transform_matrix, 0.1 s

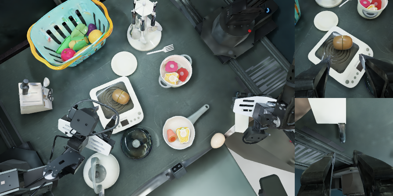R -229 -340 62, 33 -28 -90, 64 77 0, 30. L -12 84 149, 34 -68 -65, -89 -45 1, 50. Camera -123 13 716, 13 -10 -99, -58 -81 1
right matrix: -0.691 0.640 0.335 -0.229 0.578 0.768 -0.275 -0.340 -0.433 0.003 -0.901 0.062; gripper: 0.030
left matrix: 0.300 -0.893 0.335 -0.012 -0.578 -0.450 -0.681 0.084 0.759 0.011 -0.651 0.149; gripper: 0.050

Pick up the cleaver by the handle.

right matrix: -0.699 0.632 0.334 -0.229 0.570 0.775 -0.273 -0.341 -0.431 -0.001 -0.902 0.054
